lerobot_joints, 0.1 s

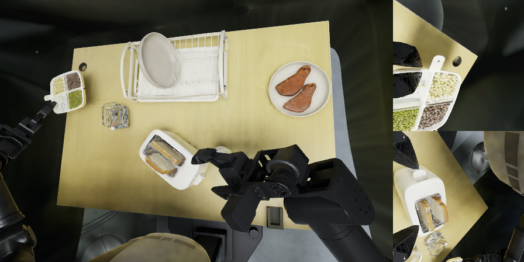R joints 5 -50 3 -138 -6 -3 82, 243 -76 285, -14 78 -61, 74 49 46, 92. L joints -2 47 31 -77 59 57 -15, 498 599 159, 80 -10 -59, 22 -86 45, 6. Camera 300 -199 852, 12 24 -97, 3 -97 -23
{"right_j1.pos": 5.2, "right_j2.pos": -49.9, "right_j3.pos": 3.3, "right_j4.pos": -138.0, "right_j5.pos": -6.4, "right_j6.pos": -2.8, "right_j7.pos": 81.5, "right_grip.pos": 100, "left_j1.pos": -1.8, "left_j2.pos": 47.1, "left_j3.pos": 30.6, "left_j4.pos": -77.4, "left_j5.pos": 58.7, "left_j6.pos": 56.7, "left_j7.pos": -15.2, "left_grip.pos": 7}

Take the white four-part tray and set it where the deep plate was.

{"right_j1.pos": 5.2, "right_j2.pos": -49.9, "right_j3.pos": 3.3, "right_j4.pos": -138.0, "right_j5.pos": -6.4, "right_j6.pos": -2.8, "right_j7.pos": 81.5, "right_grip.pos": 100, "left_j1.pos": 3.4, "left_j2.pos": 53.8, "left_j3.pos": 34.3, "left_j4.pos": -88.9, "left_j5.pos": 70.4, "left_j6.pos": 63.4, "left_j7.pos": -8.8, "left_grip.pos": 0}
